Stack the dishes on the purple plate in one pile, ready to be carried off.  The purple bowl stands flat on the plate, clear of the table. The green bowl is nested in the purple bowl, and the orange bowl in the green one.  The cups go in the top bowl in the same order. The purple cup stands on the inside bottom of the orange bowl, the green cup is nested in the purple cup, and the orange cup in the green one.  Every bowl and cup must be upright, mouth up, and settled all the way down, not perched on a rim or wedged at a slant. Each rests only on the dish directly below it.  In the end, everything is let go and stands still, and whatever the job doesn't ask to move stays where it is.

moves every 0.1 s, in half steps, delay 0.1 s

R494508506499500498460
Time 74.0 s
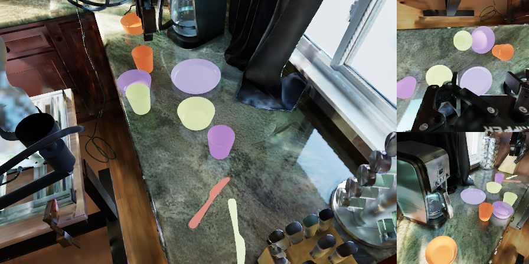C553 R464597404487598514470482594088e355524371

R488516511499498498460
R475538525495496496460
R464554539492492493460
R454566549489490488462
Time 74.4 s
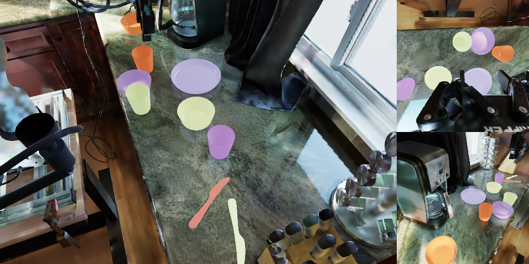C553 R462600406486598513468483593060e354524371

R448570550487490485471
R445570545483488482480
R443570541483488482490
R444570539482486480500
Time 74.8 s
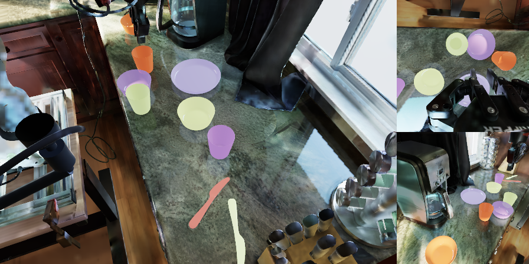C553 R456610414489599506461490592027e351525371

R447570539483486478500
R448570538483484478500
R448568538481484479500
R450568538481484479500
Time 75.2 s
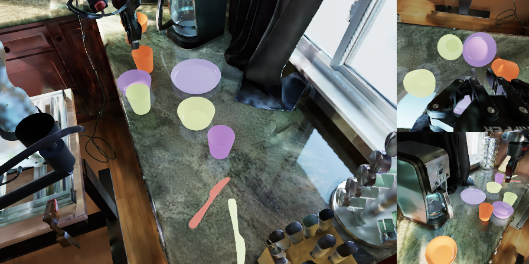C553 R449621422496600497453501588026e347525371

R452568537484486479500
R454568537484486479500
R456568536485486481500
R458568535486488483500
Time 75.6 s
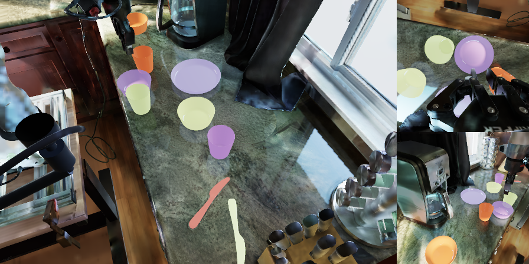C553 R441632429504599488446512584026e345526373

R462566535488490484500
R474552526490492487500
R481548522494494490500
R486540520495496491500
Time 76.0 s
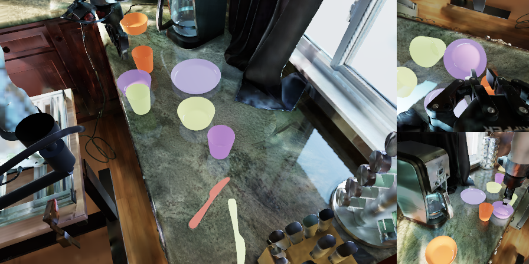C553 R435641434511598482443521579026e346525375

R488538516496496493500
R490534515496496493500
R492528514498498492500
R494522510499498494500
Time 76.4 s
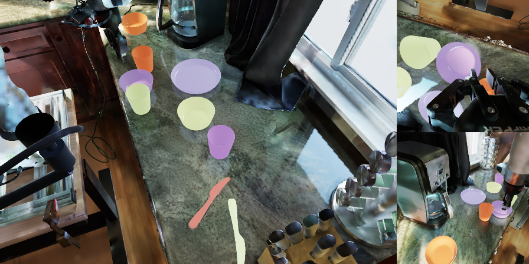C553 R433646436512597481442523578026e348525377

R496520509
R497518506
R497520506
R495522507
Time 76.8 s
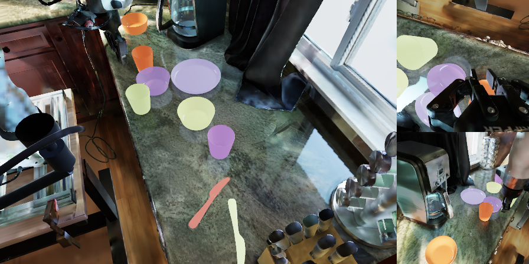C553 R432649437513597480441523578026e349525378

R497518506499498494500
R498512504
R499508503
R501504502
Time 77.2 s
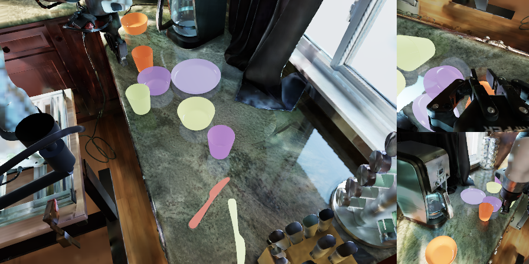C553 R431650438513597480441524577026e350524379

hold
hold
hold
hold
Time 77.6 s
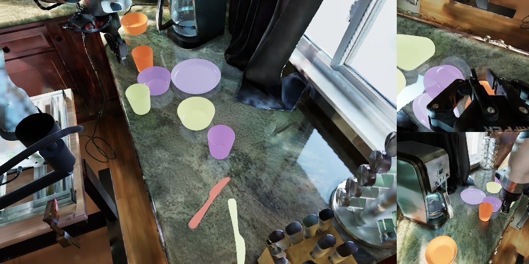C553 R432651438515597480441525577026e350524379

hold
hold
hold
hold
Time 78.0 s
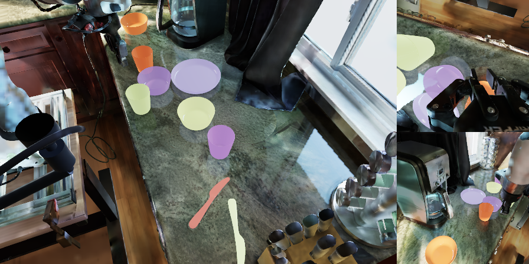C553 R432651438515597480441525577026e350524379

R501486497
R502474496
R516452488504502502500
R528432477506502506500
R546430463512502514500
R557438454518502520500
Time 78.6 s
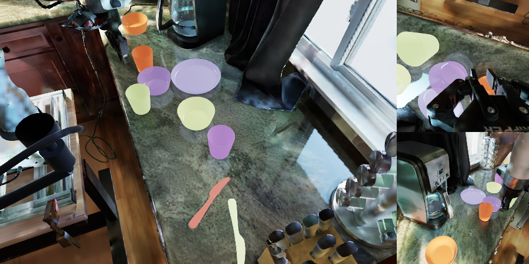C553 R436645436516597483443524578026e348525376

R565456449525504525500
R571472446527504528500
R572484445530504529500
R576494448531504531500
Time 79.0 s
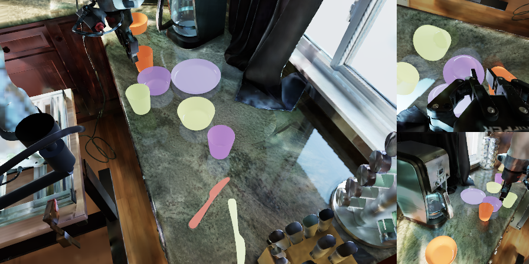C553 R445640429509599494444510582026e349525373

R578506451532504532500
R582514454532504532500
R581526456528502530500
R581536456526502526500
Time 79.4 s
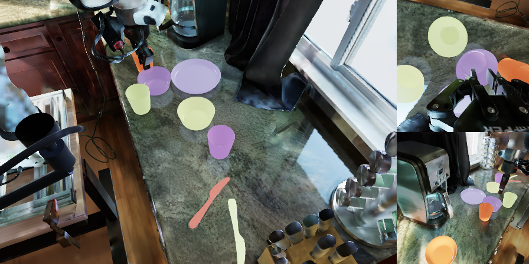C553 R456640421498599510447491584026e357524373

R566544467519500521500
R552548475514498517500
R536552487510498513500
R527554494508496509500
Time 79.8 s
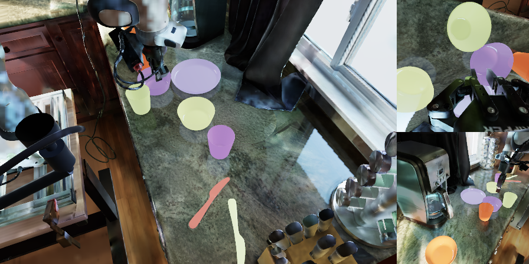C553 R465648415490598519450479584026e370524377

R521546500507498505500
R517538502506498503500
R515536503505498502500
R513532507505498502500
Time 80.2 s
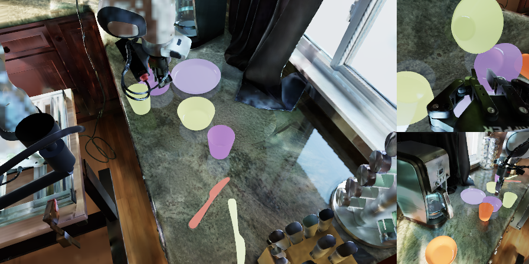C553 R465653415488597519450477584026e376524379

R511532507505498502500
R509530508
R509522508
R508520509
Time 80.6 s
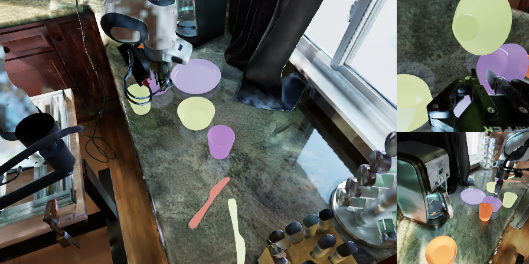C553 R465657416487597519450477584026e379525381

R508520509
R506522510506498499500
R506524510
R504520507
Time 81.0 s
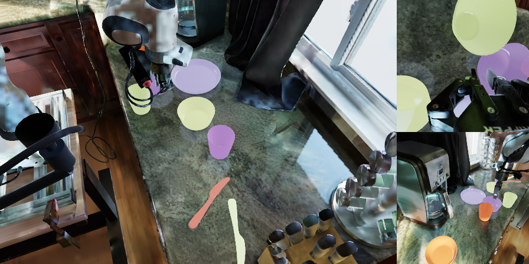C553 R466660416487597519450477584026e381525382

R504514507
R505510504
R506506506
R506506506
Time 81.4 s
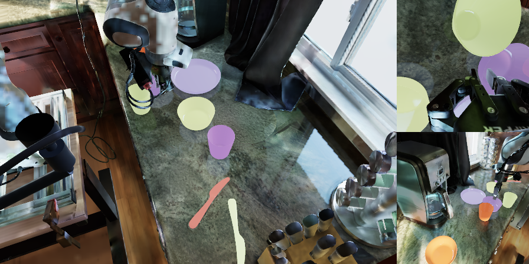C553 R466661416487597519450477584026e381525382

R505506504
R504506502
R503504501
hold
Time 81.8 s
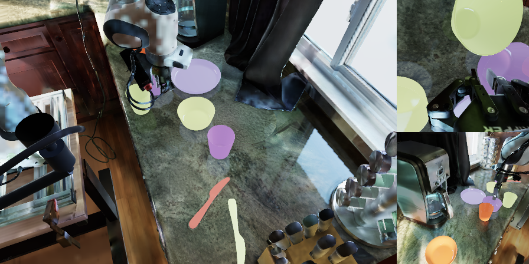C553 R466662417487597521449475583026e382525382

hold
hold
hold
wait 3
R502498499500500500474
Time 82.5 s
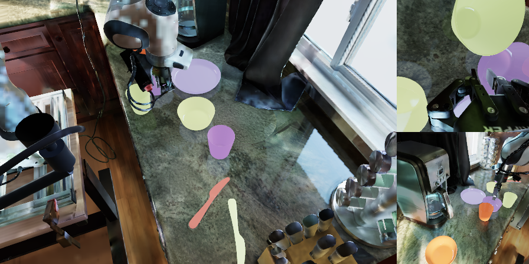C553 R466662417487597521449475582026e382526383

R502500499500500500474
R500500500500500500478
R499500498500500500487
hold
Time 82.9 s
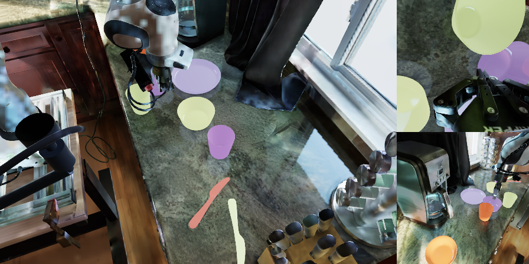C553 R466662417487597522449475583003e382526382

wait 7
R500488500
R500478500
R504448502
R508422502
R538402511499506503498
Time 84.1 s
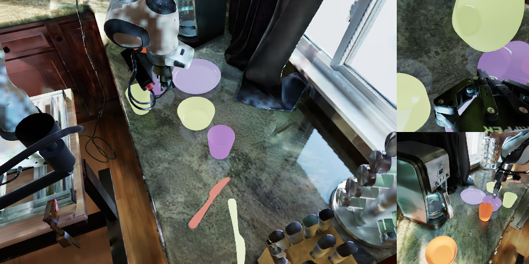C553 R467660418488597522449475582002e382525382

R566392515498514504498
R554420511496512505498
R531454503494508506498
R509484495492506507498
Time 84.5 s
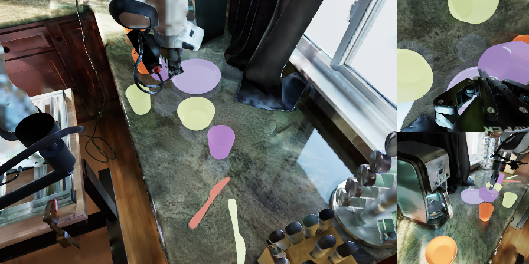C553 R476645421491596525452474583002e380525381

R498500492492504507498
R496502493492502507498
R497500495496502505498
hold
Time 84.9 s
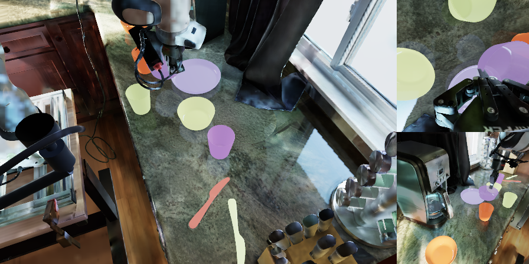C553 R476645420488597522453475585002e380525381

R500496500
hold
hold
hold
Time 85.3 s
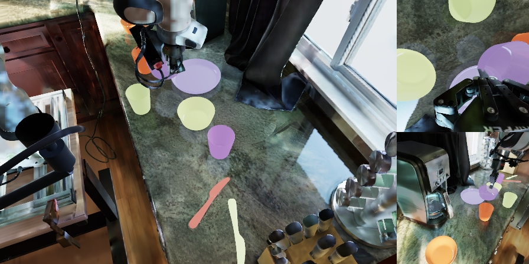C553 R476645420488597522454475585002e381525381

hold
R509500504
R521500509500502500498
R548504516500508500498
R571508524500512500498
R585512528501516502498
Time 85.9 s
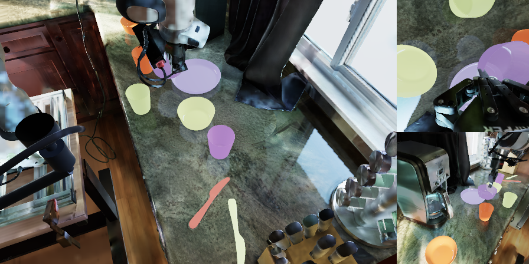C553 R479644420489597522455476586002e383526382

R587514531501516502498
R574514529504514502498
R564516528504512502498
R551514526504510502498
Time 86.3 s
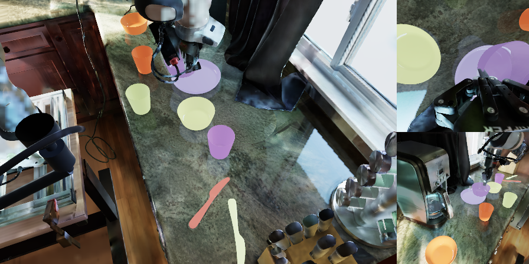C553 R491646423491597521462477590002e391529387

R543512524504510502498
R530508520505506502498
R524510518505506502498
R519510517505504502498
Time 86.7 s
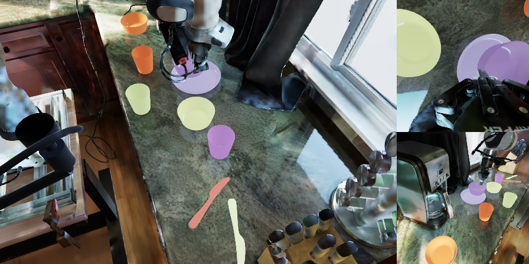C553 R496648424491597521465477591002e396531389

R518512515505504502498
R516514516505504502498
R516516516505504502498
R516516516504504500498
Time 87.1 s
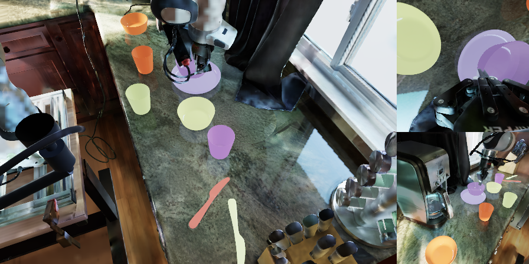C553 R498649425491597521466477591002e398532390

R513510515504504500498
R511506515506502499498
R510504513506502499498
R507502512506502499498
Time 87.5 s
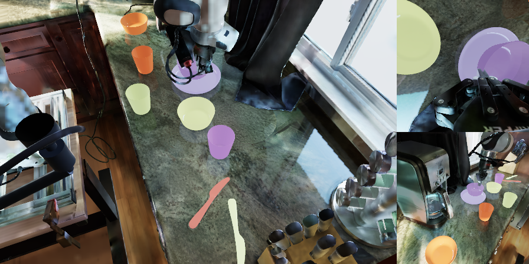C553 R499650425491597521466477591002e400533391

R507502512506502499498
R505502513
R506502510
R506502506
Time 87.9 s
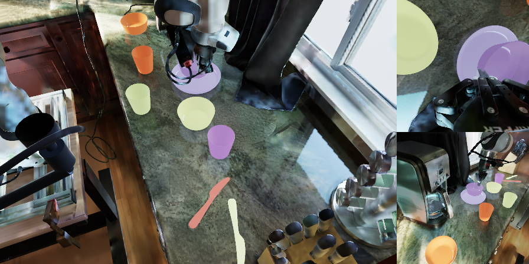C553 R499650426491597523468476591002e400533391

R504502502
R504502500
hold
hold
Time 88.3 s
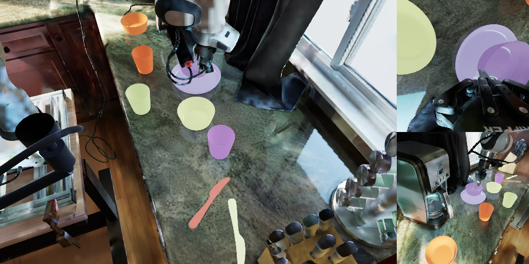C553 R500651427490597524468475591002e400533391

hold
hold
hold
hold
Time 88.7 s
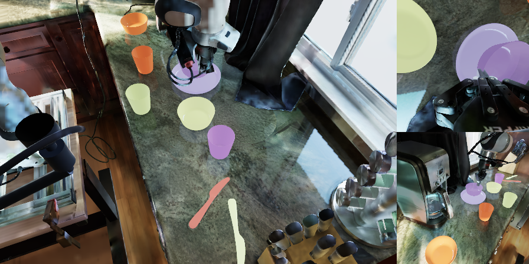C553 R500651427491597524467475591002e401533391

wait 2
R499516498
R500528500
R500536500
R499536498
R499532498
